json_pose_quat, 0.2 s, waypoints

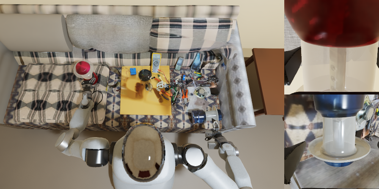R 218 -509 95, 69 -4 -72, 72 15 68, 98. L 619 490 107, 98 16 -10, -16 99 0, 90. Camera 16 -3 1389, 31 2 -95, 3 -100 -1
{"right": {"position": [0.218, -0.509, 0.095], "rotation": [0.295, 0.610, 0.700, 0.226], "gripper": 0.098}, "left": {"position": [0.619, 0.490, 0.107], "rotation": [0.667, -0.061, 0.741, 0.055], "gripper": 0.090}}

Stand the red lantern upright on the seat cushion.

{"right": {"rotation": [0.295, 0.609, 0.701, 0.225]}, "left": {"position": [0.620, 0.490, 0.107], "rotation": [0.669, -0.062, 0.739, 0.054], "gripper": 0.050}}
